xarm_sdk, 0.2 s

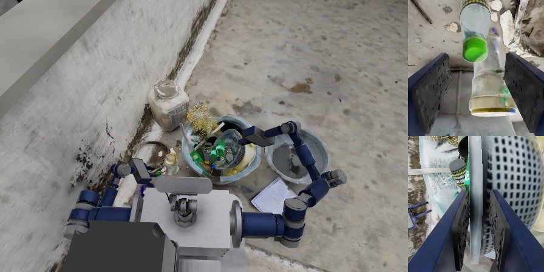R 506 -265 407, 20 55 -81, -5 -82 -57, 16. L 407 254 168, 31 -50 -81, 85 53 0, 45. Camera -182 -49 1554, 53 0 -85, 3 -100 2
right.set_servo_cartesian([506.4, -265.3, 406.8, -145.1, -8.2, -8.9])
right.set_gripper_position(156)
left.set_servo_cartesian([407.1, 254.5, 167.7, -179.8, 35.9, 122.3])
left.set_gripper_position(446)

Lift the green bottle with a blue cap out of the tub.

right.set_servo_cartesian([506.5, -265.2, 406.8, -145.1, -8.3, -8.9])
right.set_gripper_position(0)
left.set_servo_cartesian([407.6, 251.5, 168.8, -179.8, 36.1, 122.1])
left.set_gripper_position(452)
